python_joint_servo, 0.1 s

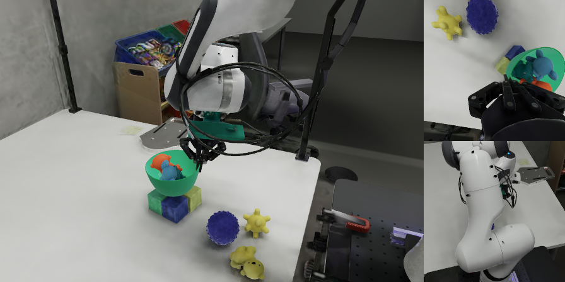R joints 7 37 -24 -120 50 155 6, 561 -184 134, 16 6 -99, 87 47 17, 3. Camera 242 506 644, 33 -81 -49, -93 -38 0
arm.servo_j([0.124, 0.643, -0.412, -2.101, 0.871, 2.708, 0.102])
arm.gripper.move(0.003)

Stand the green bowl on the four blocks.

arm.servo_j([0.084, 0.664, -0.379, -2.080, 0.898, 2.697, 0.045])
arm.gripper.move(0.000)
